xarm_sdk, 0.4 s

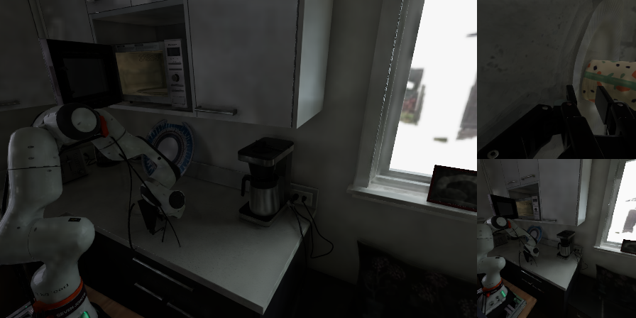R 517 156 30, 33 79 -52, 20 48 85, 27. Camera -235 -739 710, 82 45 -36, 47 -88 -2
arm.set_servo_cartesian([517.4, 155.7, 30.3, 121.5, 0.0, 157.5])
arm.set_gripper_position(257)

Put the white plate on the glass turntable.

arm.set_servo_cartesian([527.5, 164.5, 19.3, 122.1, 0.4, 157.5])
arm.set_gripper_position(254)
